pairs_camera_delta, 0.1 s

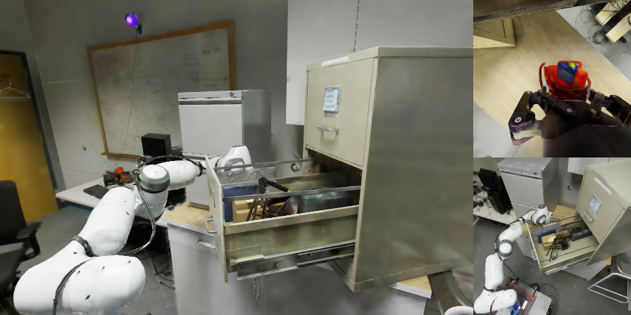R 91 269 1225, 25 94 24, -95 28 -11, 80. Camera 662, -3 -97 -25

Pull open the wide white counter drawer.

position x=-2 y=-2 z=+0 rotation rx=+0.1 ry=+0.0 rz=+0.1
